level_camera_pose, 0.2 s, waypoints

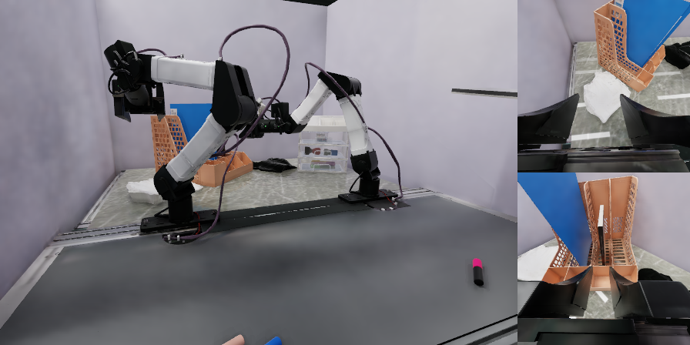R -69 114 1166, -90 4 43, 43 7 90, 36. L -362 26 836, -24 31 92, 97 0 25, 86. Camera 307, 0 24 97, 100 0 0
R483529542410504543543507590036 L410506459476531592597500525086

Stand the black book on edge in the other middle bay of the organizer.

done
